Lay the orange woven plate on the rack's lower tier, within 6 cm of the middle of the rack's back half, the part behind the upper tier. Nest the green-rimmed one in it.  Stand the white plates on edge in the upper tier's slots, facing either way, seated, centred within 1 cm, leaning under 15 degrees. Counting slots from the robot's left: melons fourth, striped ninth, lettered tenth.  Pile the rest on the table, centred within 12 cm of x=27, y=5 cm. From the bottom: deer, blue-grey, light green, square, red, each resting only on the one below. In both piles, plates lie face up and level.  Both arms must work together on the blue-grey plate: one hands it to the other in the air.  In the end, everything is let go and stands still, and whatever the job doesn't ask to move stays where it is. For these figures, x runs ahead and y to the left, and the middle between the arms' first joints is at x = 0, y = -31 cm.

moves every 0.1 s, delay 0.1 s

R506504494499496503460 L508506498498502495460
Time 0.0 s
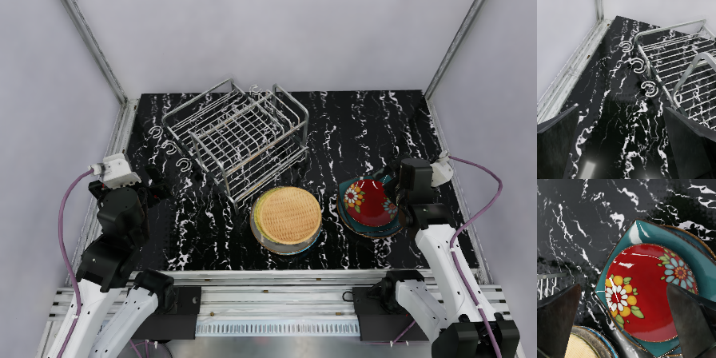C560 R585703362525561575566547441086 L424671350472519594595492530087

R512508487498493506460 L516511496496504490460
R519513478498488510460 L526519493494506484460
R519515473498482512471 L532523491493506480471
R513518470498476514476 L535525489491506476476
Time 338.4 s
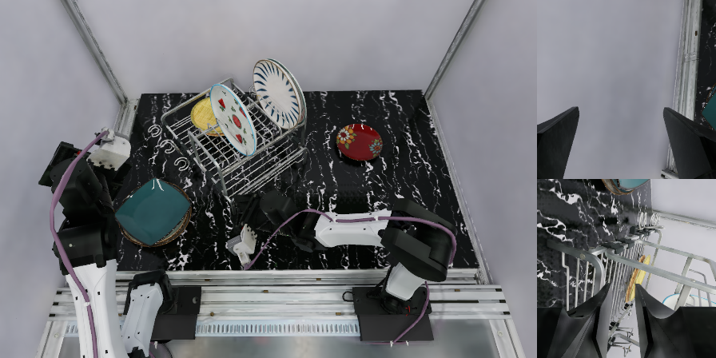C560 R481708352419545537460410520020 L397653346452526584566574514086

R542515511498511495500
R543517512498511495500
R551523513497512494500
R542521511498511494500
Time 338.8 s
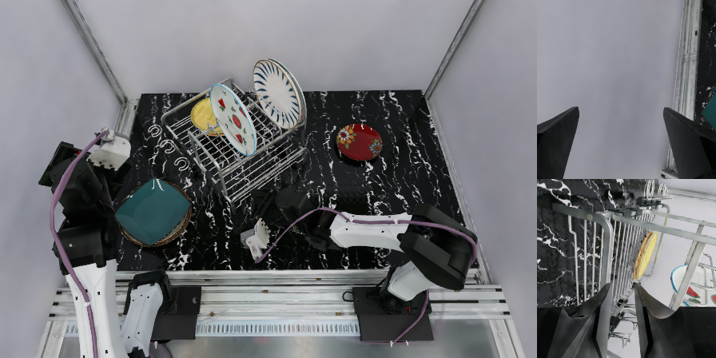C560 R492707356423545545462411524020 L397653346452526584566574514086

R540519511498510495500
R541520510497510495500
R549523513497512494500
R540521509497510495500
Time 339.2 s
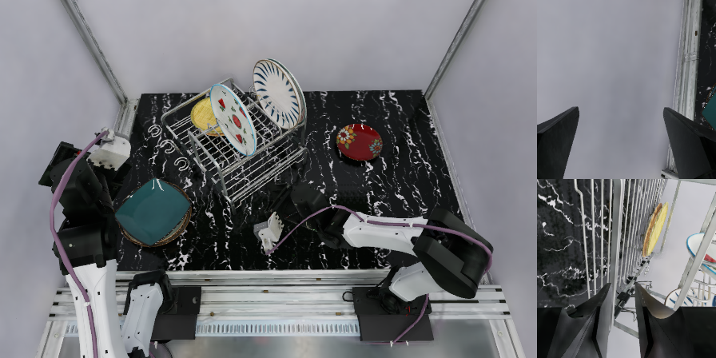C560 R504708361428546552464411529020 L397653346452526584566574514086

R539522509497509495500
R541523509496509495500
R549525512496511494500
R538522507496508495500
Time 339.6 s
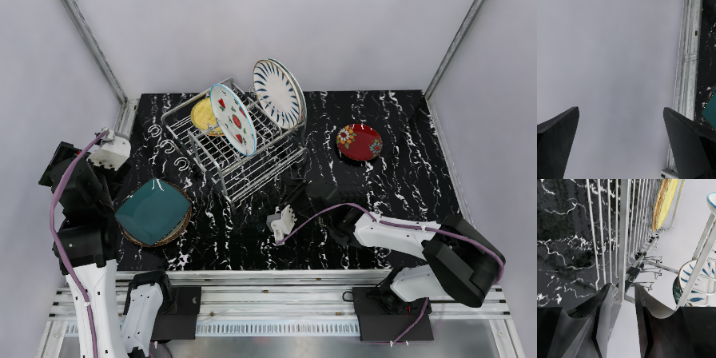C560 R518709367436547561467412534020 L397653346452526584566574514086

R536522505496507495500
R537523505496507495500
R545525508496509494500
R536523505496507494500
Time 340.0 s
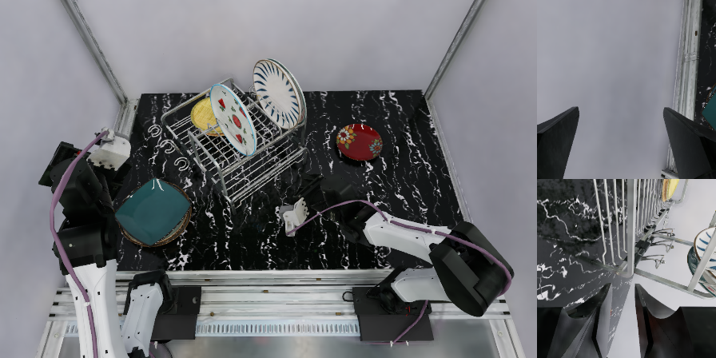C560 R529710372443548567471412539020 L397653346452526584566574514086

R535523504496506494500
R536523504496506494500
R544524506496508494500
R535523503496505494500
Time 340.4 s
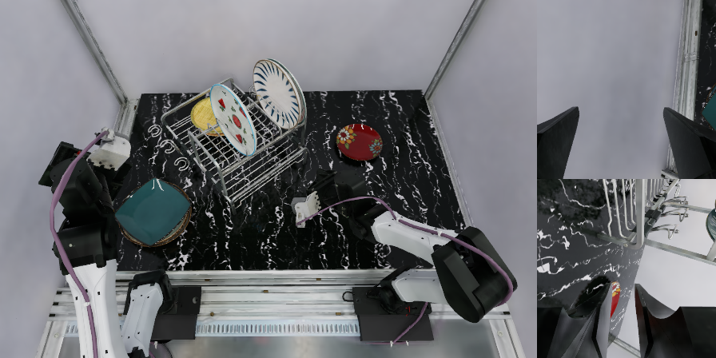C560 R541711376451549572475413543020 L397653346452526584566574514086

R533523502496505494500
R534523503496505494500
R542523505495507494500
R534523502495505494500
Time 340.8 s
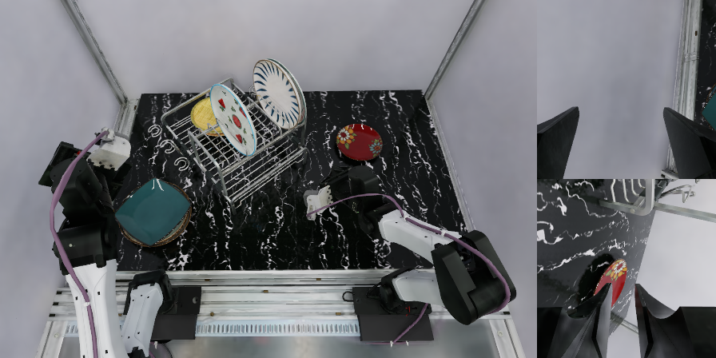C560 R552712380459550576479414545020 L397653346452526584566574514086

R532523502495505495500
R532524503495505495500
R539526506494507495500
R532526505494506495500
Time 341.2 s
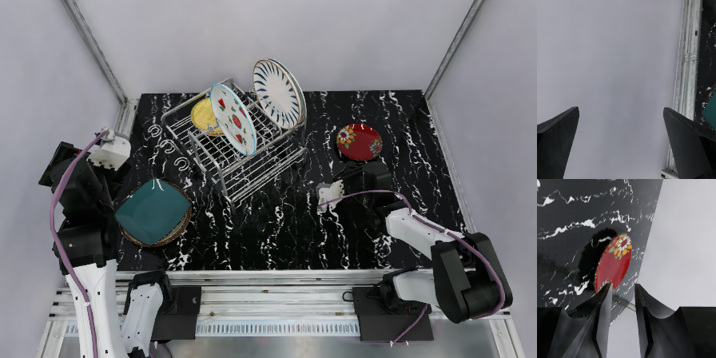C560 R564714383467552579482414549020 L397653346452526584566574514086

R529525508495506495500
R528523512496506496500
R535521518497509496500
R535519524498510496500
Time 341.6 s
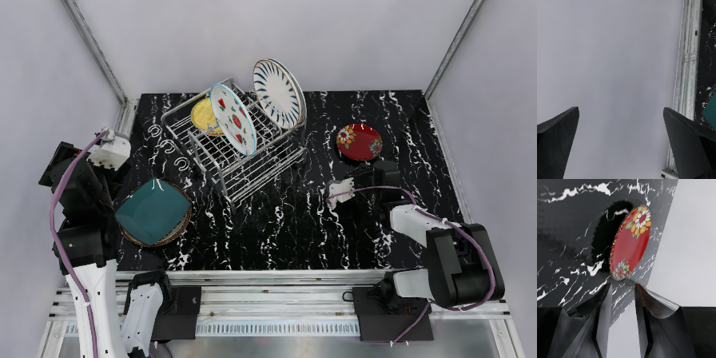C560 R573720385474557578485418555020 L397653346452526584566574514086

R528515527500509496500
R521513524500507496500
R515514521500506496500
R510514518499505496500
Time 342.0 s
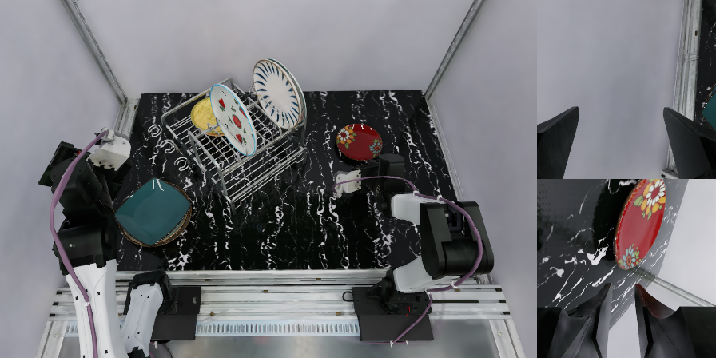C560 R581724391482559579490420558020 L397653346452526584566574514086

R507514517499504496500
R505515514499503497500
R503514511499502498500
R502514509498501498500
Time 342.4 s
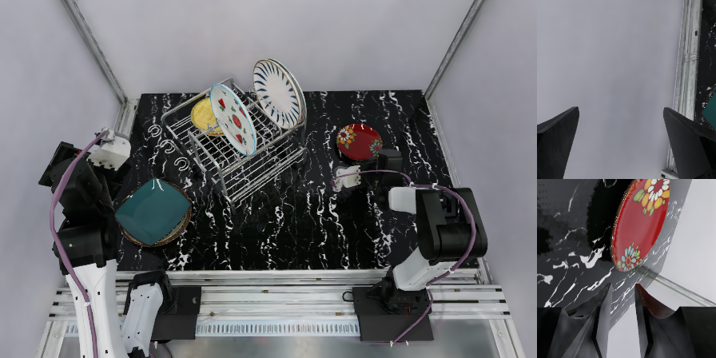C560 R583727396485560578490420560020 L397653346452526584566574514086

R501512508
R501512508
R501514507498501498500
R500516506497500498500
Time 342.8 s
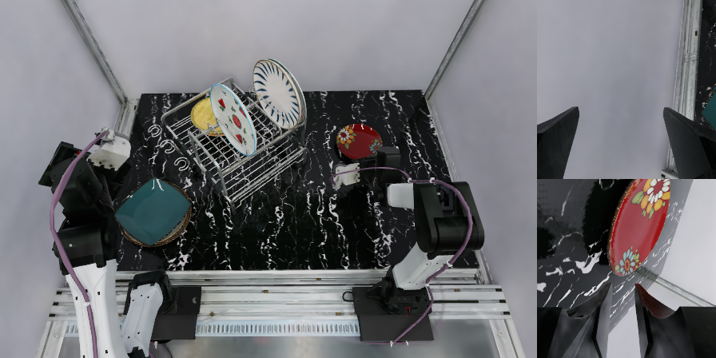C560 R583728398485561578490421560020 L397653346452526584566574514086

R500514504498500498500
R500511503
R501511501
R500510500
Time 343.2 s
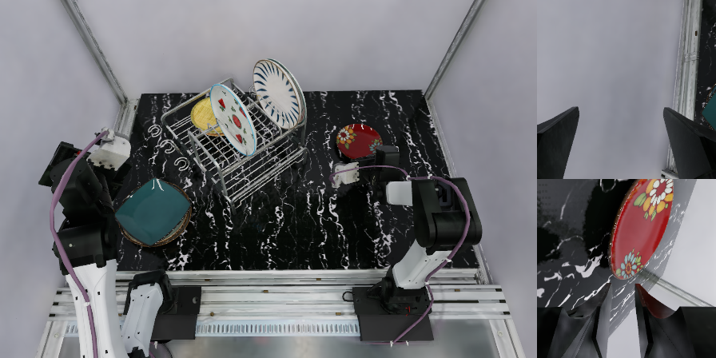C560 R583729399485561578490421561020 L397653346452526584566574514086

R500510500
R500510501
R500510500
R501510500
R501510500
R500510500
R500510500
R500510501
R501510500
R501510500
R500510500
R500510500
R500510501
R501510501
R500510500
R500510500
R500510500
R500510500
R501510500
R501509500
R501506500
R500503500
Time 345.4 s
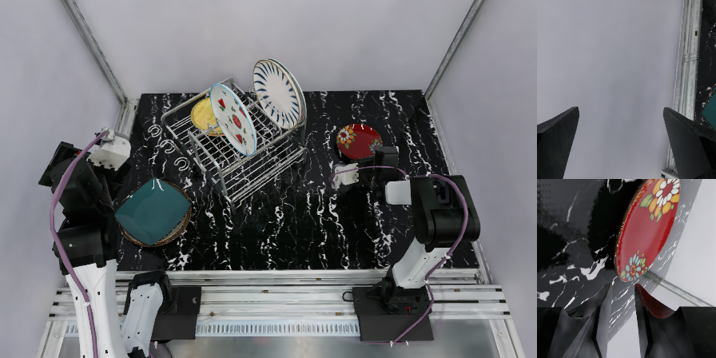C560 R583731400486562577490422562020 L397653346452526584566574514086

R500503500
R500503500
R500503500
R500503500
R500506502499500498500
R500508504
R501511506498500498500
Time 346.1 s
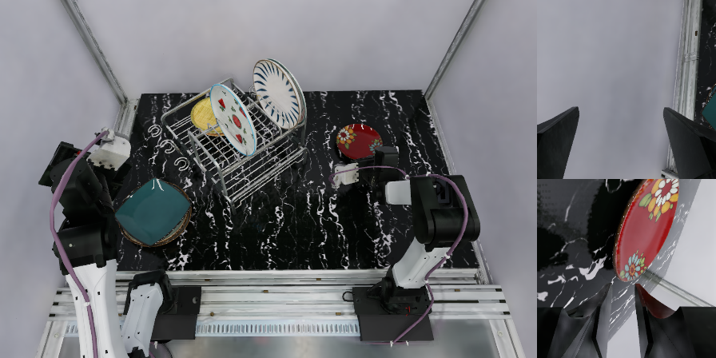C560 R583731400486562577490422562020 L397653346452526584566574514086

R501511508498500499500
R501510509498500499500
R500510509
R500510509498500498500
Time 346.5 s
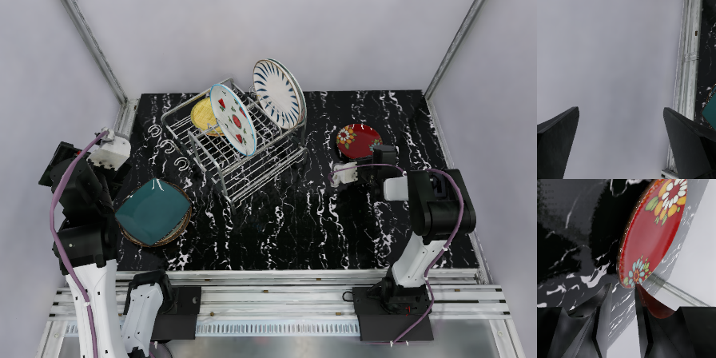C560 R583734402486564576490423563020 L397653346452526584566574514086

R500511509
R499510510
R499510509498500499500
R499508506
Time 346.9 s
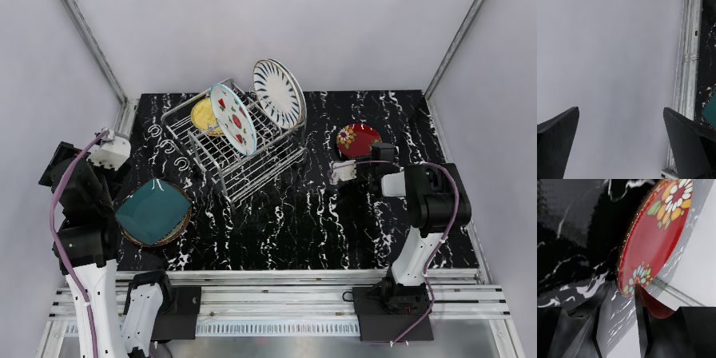C560 R583736405487565575490424564020 L397653346452526584566574514086

R499507506
R498507505
R498509504
R498509505
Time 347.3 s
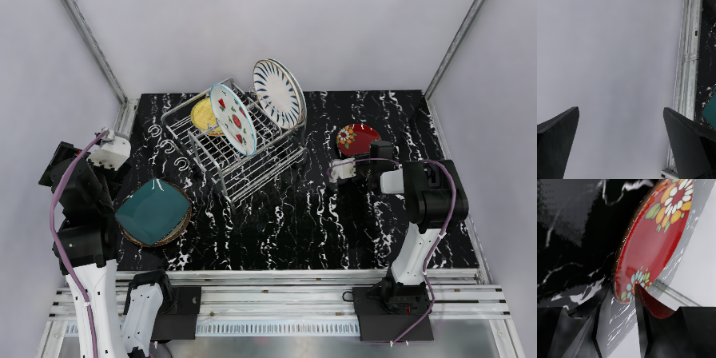C560 R583737408487565575490424564020 L397653346452526584566574514086

R499508506
R499507506499499499500
R499505503
R499505501
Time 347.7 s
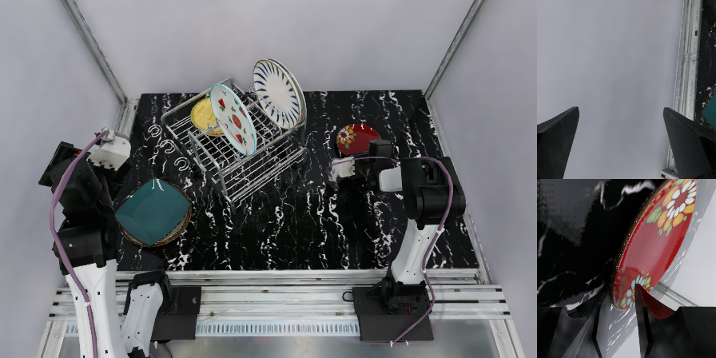C560 R583738409487565575490424565020 L397653346452526584566574514086

R498504500
R498504500
R498504500
R498504500
R498504500
R498504500
R499503499
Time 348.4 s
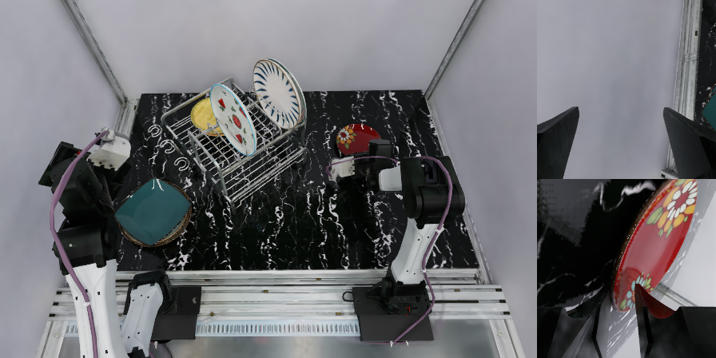C560 R583739409487566574490425565020 L397653346452526584566574514086

R499502499
hold
hold
R499501499500500499480
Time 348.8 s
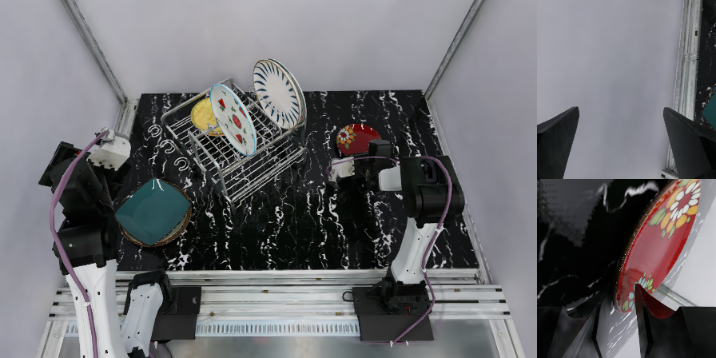C560 R583739409487566574490425565020 L397653346452526584566574514086

R499501499500500499480
R499500499500500499488
R499502498499500499491
R499502498499500499491
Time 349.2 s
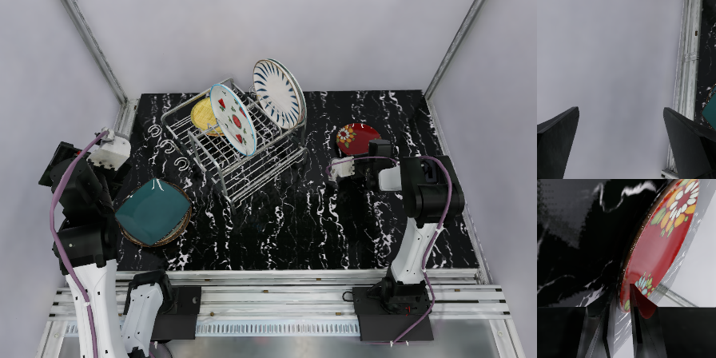C560 R583739410487565575489424564009 L397653346452526584566574514086

R499502498499500499491
R499502498
R499502498
R499497498501499500491
R499492498504497501491
R498485497508496502491
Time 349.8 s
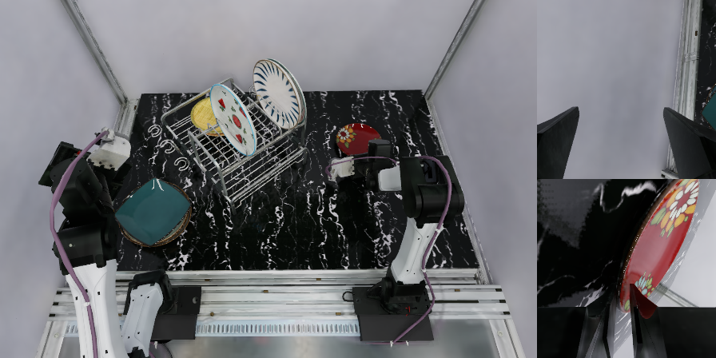C560 R583739410487565575489424564009 L397653346452526584566574514086

R498478497511495503491
R497474496513494504492
R496468499514493504492
R498470502513495504492
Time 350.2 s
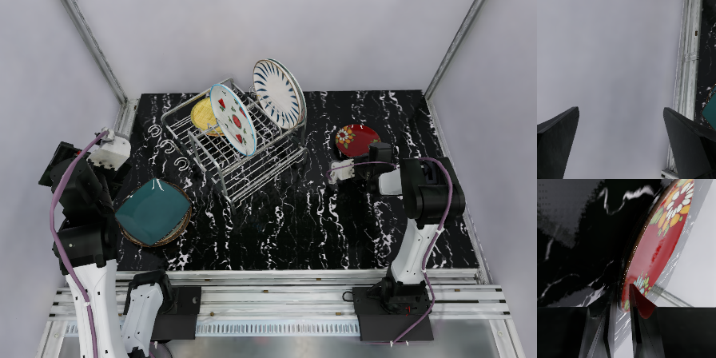C560 R582738408484562577488421561008 L397653346452526584566574514086

R499472504512496503492
R499475504510497502493
R500475505510498502493
R500475505509498502493
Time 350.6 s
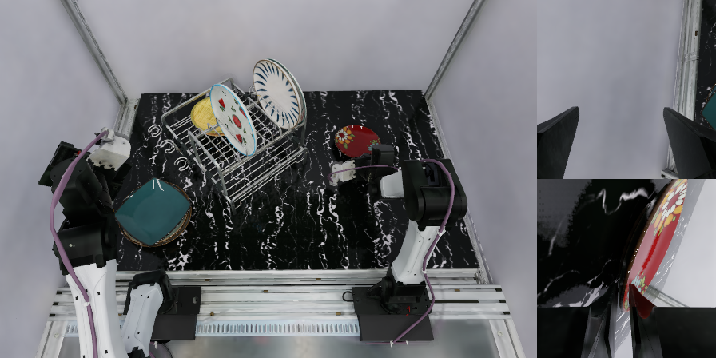C560 R581737408481560578488420558008 L397653346452526584566574514086

R500475505509498502493
R501475505509498502493
R501475505509498501493
R501475505509498501493
R500475505509499501493
R501475505509499501493
R501475505509499501493
R501475505509499501493
R501475505509499501493
R501475505509499501493
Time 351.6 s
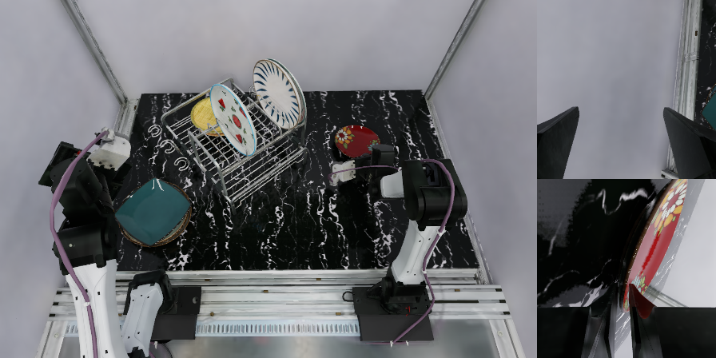C560 R581737408481560578488420558008 L397653346452526584566574514086

R501476506509499501493
R501478507509499501493
R501484507507499501493
R500490505505499500493
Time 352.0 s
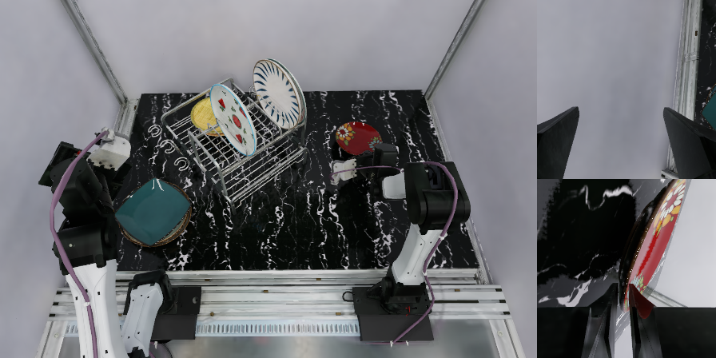C560 R581732408480555581488417554008 L397653346452526584566574514086

R501494503503500500493
R501494503
R501494503
R501494503
R501494503
R501494503
R494487492504496501493
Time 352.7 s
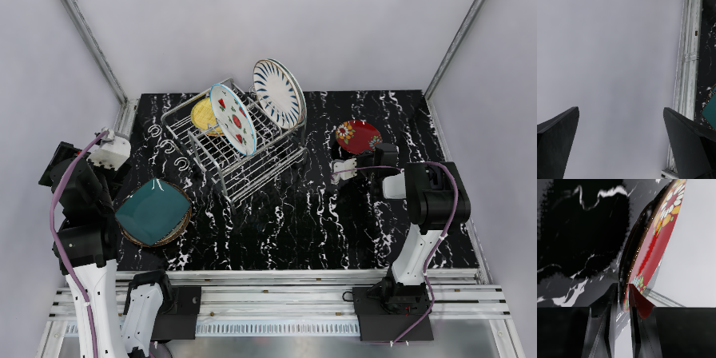C560 R581732409479555581488416553008 L397653346452526584566574514086

R487480480505491501493
R486482479505491501493
R481478478505489502493
R479479477505487502493
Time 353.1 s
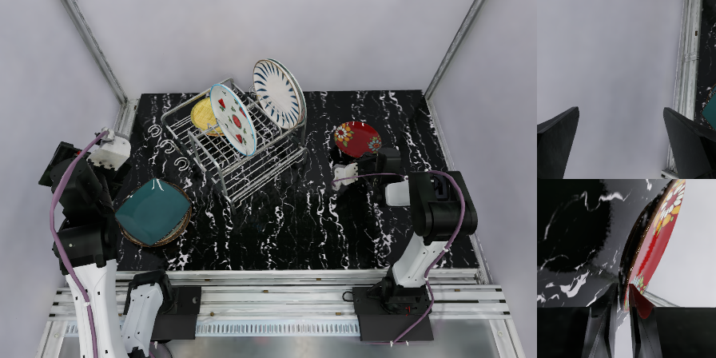C560 R579727403475551582487414549008 L397653346452526584566574514086

R475482468504485502493
R478488475503487501493
R476489475502487501493
R474492474500486501493
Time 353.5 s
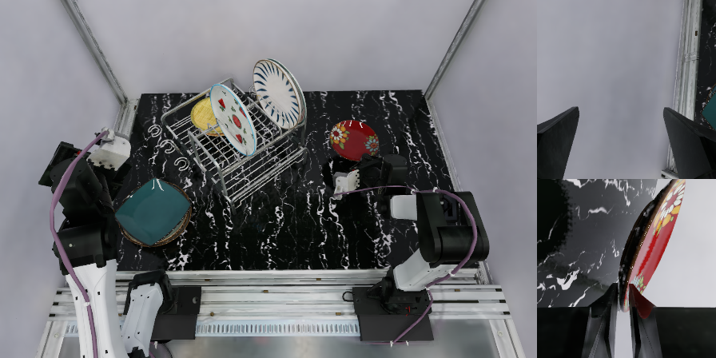C560 R574718395465544583483410540008 L397653346452526584566574514086

R470492465500485501493
R472495470499486501493
R469496470499485501493
R468500469497484501493
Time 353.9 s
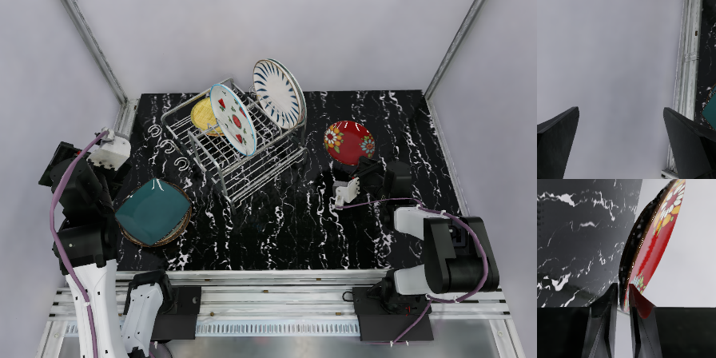C560 R568711387455537581480407532008 L397653346452526584566574514086

R465501463496483501493
R469504468495485501493
R468503469496485501493
R468506469495486500493
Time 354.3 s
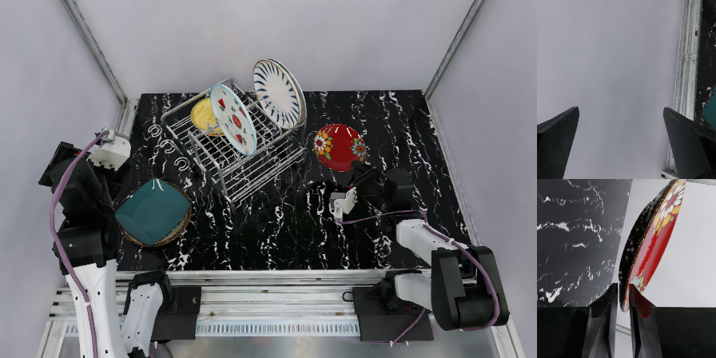C560 R561706380446534577478406525008 L397653346452526584566574514086

R465506464494485500493
R469507469494487500493
R470505470494487499493
R470508470494487498493
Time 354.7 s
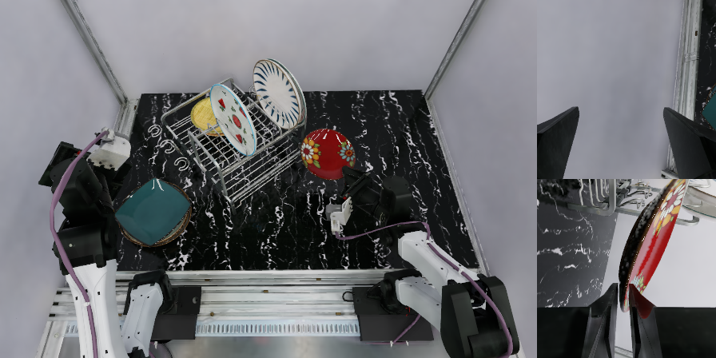C560 R552701371436530571476405518008 L397653346452526584566574514086

R467509466493486498493
R473510472493488498493
R474509473493489497493
R473508473493489497493
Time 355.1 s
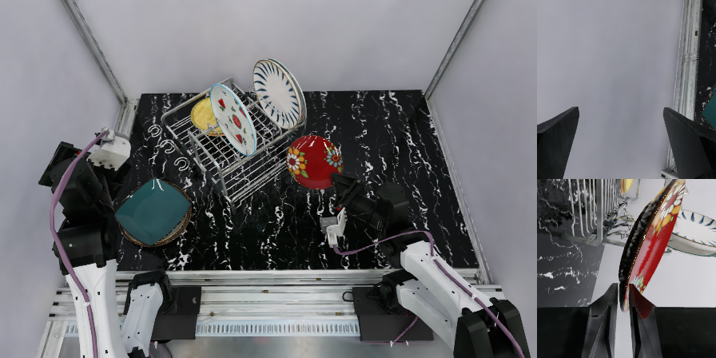C560 R543696363427527563475404512008 L397653346452526584566574514086

R468505470493488496493
R475503476494491497493
R476499480495492497493
R475493483496493497493
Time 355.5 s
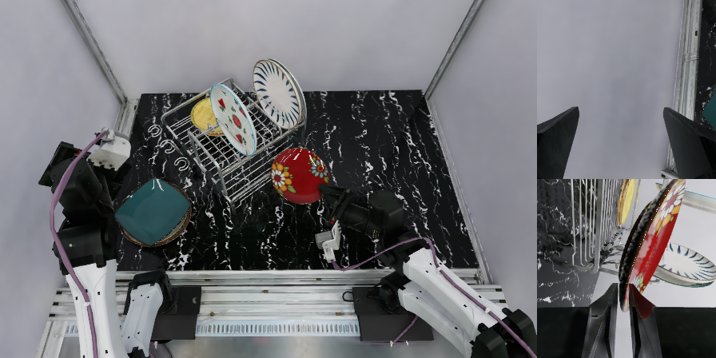C560 R534695353419528552472404508008 L397653346452526584566574514086

R469486480497492497493
R473485484497493498493
R473482487498495498493
R472484489497496498493
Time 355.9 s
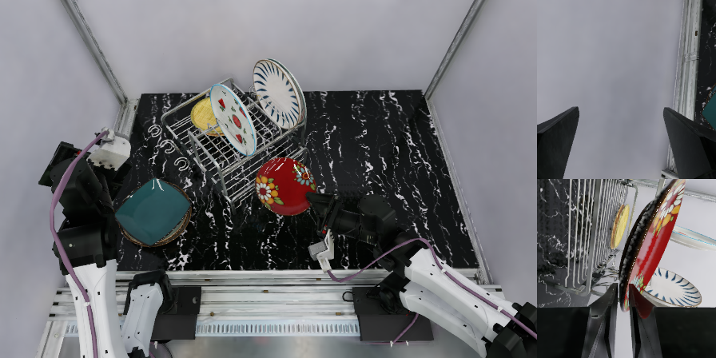C560 R524691345413528541470405503008 L397653346452526584566574514086

R466483487497495497493
R471485490497495498493
R470488493497497497493
R468490495497498496493
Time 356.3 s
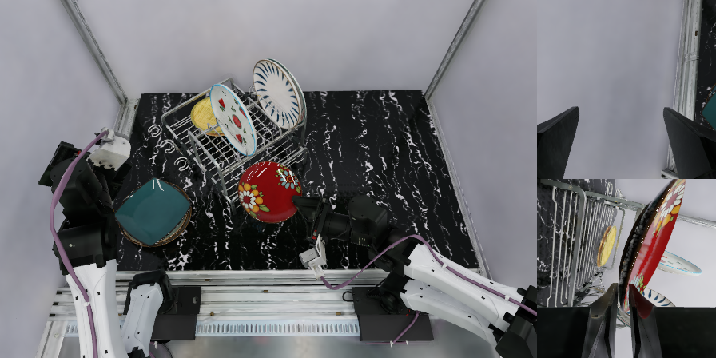C560 R515686340410529533469405499008 L397653346452526584566574514086

R462486493498497496493
R466485493498497498493
R466486496498498498493
R463489498499499498493
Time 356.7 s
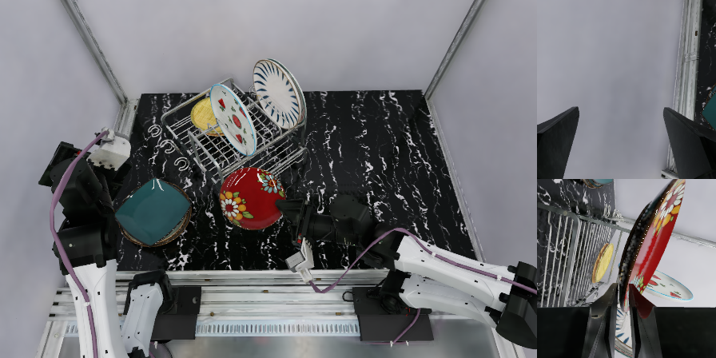C560 R505683336409532527466406497008 L397653346452526584566574514086

R455488496499498498493
R462489497
R461488499499499500493
R458487501500500501493
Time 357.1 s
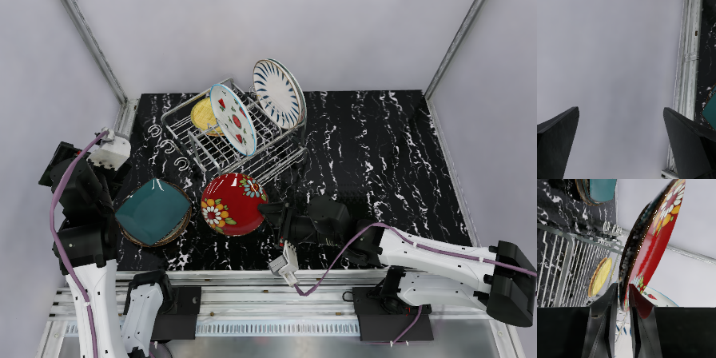C560 R495684333410536523462408496008 L397653346452526584566574514086

R450487501500499501493
R457489500
R458493502499500502493
R456496505499500502493
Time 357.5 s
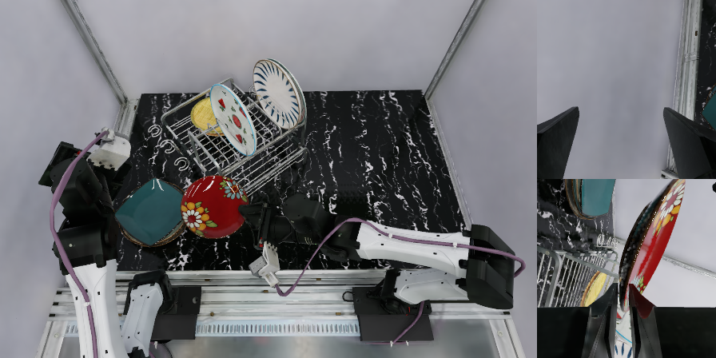C560 R483683332410538519460409495008 L397653346452526584566574514086

R449498507499500501493
R457498505
R459501506
R458503508499501502493
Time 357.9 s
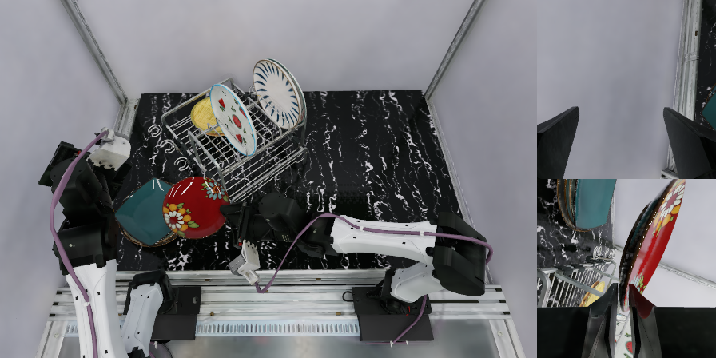C560 R473686334410540518458409494008 L397653346452526584566574514086

R451506512498500501493
R458505511
R461509511
R462511513498501501493
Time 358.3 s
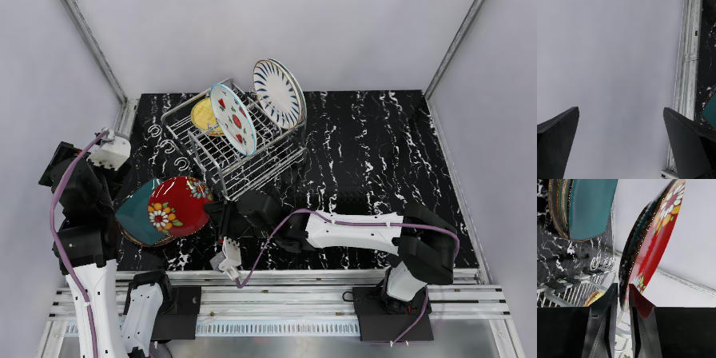C560 R461690337411542517456410495008 L397653346452526584566574514086

R455514516
R462512514498501501493
R464516513497501501493
R465517514497501501493
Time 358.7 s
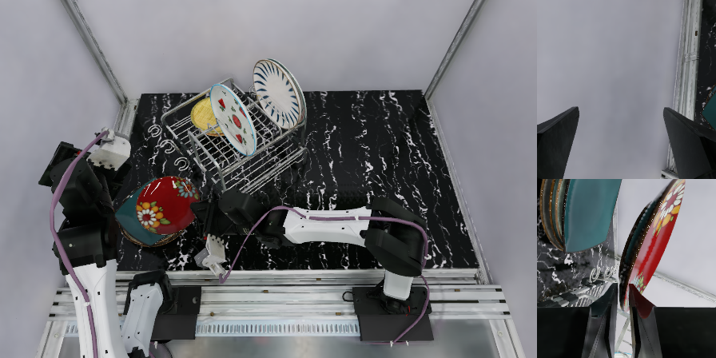C560 R452696340412544517455411496008 L397653346452526584566574514086

R459519517496500501493
R466518515496500501493
R468523516496501500493
R471523516496501500493
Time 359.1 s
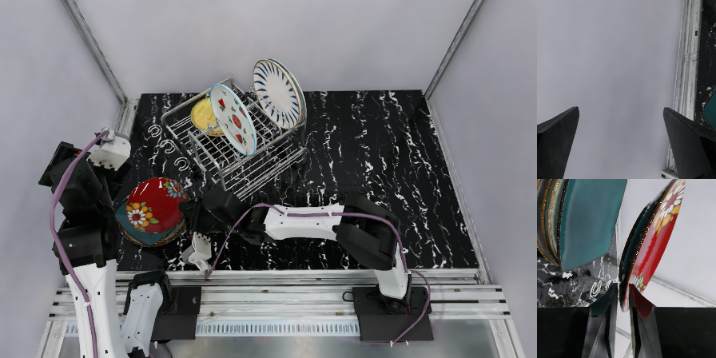C560 R443702344412545515454411497008 L397653346452526584566574514086

R468522517497501501493
R472522515496501500493
R477521512496502500493
R480516510497502500493
